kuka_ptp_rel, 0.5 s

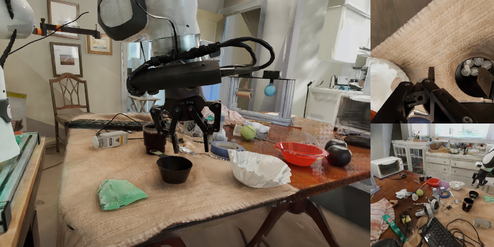R joints -67 9 31 -146 15 164 -103, 413 -285 95, 23 -1 -97, -77 62 -18, 61. Camera 199 -655 243, 46 86 -22, 89 -45 6

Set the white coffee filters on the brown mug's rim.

PTP_REL {A1 1.38, A2 5.95, A3 1.79, A4 4.51, A5 -5.52, A6 7.82, A7 -8.02}
GRIP(62.0)
